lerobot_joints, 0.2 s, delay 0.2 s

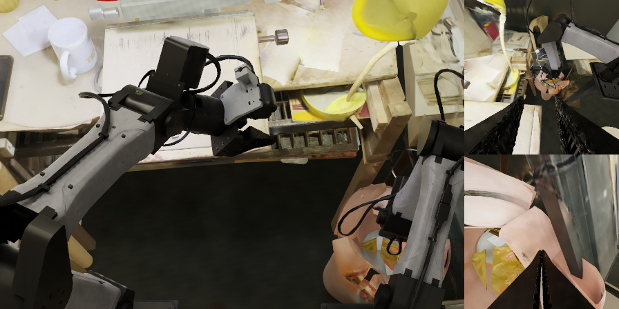R joints -20 169 54 47 28 -11, 266 -418 -286, 14 -57 -81, -29 -81 52, 3. L joints -24 82 59 -26 44 40, 281 -24 191, 14 -83 -54, -99 -15 -3, 49. Camera -114 7 854, 46 3 -89, 2 -100 -2
{"right_j1.pos": -20.3, "right_j2.pos": 168.9, "right_j3.pos": 54.5, "right_j4.pos": 46.6, "right_j5.pos": 28.5, "right_j6.pos": -11.3, "right_grip.pos": 4, "left_j1.pos": -24.1, "left_j2.pos": 82.0, "left_j3.pos": 59.0, "left_j4.pos": -25.6, "left_j5.pos": 44.2, "left_j6.pos": 40.2, "left_grip.pos": 52}

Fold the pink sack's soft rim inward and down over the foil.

{"right_j1.pos": -25.1, "right_j2.pos": 147.7, "right_j3.pos": 47.1, "right_j4.pos": 14.1, "right_j5.pos": 33.9, "right_j6.pos": -9.2, "right_grip.pos": 4, "left_j1.pos": -24.1, "left_j2.pos": 82.0, "left_j3.pos": 59.0, "left_j4.pos": -25.6, "left_j5.pos": 44.2, "left_j6.pos": 40.2, "left_grip.pos": 53}
